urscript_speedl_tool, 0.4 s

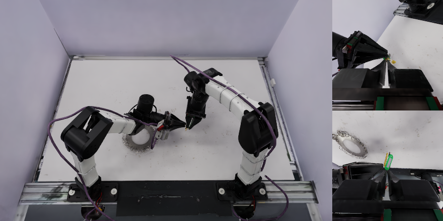R 100 810 421, -18 98 -11, 97 16 -20, 3. L 72 823 425, 96 15 -25, -28 70 -65, 3. Camera 946, 0 86 52, 100 0 0

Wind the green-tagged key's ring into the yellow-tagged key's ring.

speedl(in_tool([0.003, 0.000, 0.000, 0.03, -0.11, 0.00]), a=5) # right
rq_move(255) # right
speedl(in_tool([0.002, -0.001, 0.001, -0.02, 0.00, 0.24]), a=5) # left
rq_move(255) # left
